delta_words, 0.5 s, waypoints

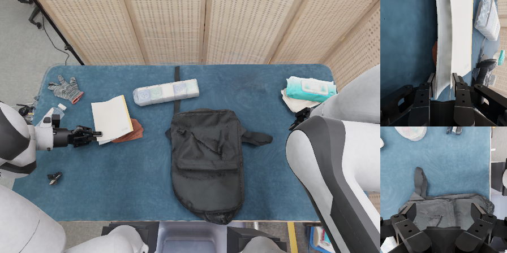R 277 543 156, -1 100 2, -12 2 -99, 85. L -401 813 274, 79 56 23, 50 -82 28, 27. Camera 853, -1 93 36, 100 1 0

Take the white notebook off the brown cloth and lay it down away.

L left 6 up 8 near 6 tipaway 0 close 27
